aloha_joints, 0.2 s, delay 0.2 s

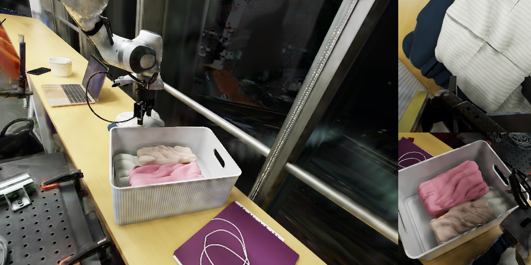R joints 21 41 4 -93 -5 133 76, 628 292 123, 1 0 -100, 75 66 1, 77. Camera 292 -411 548, 60 63 -49, 78 -58 21
[0.366, 0.707, 0.078, -1.622, -0.084, 2.326, 1.327, 0.87]

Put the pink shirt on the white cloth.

[0.357, 0.539, 0.076, -1.627, -0.056, 2.154, 1.327, 0.88]
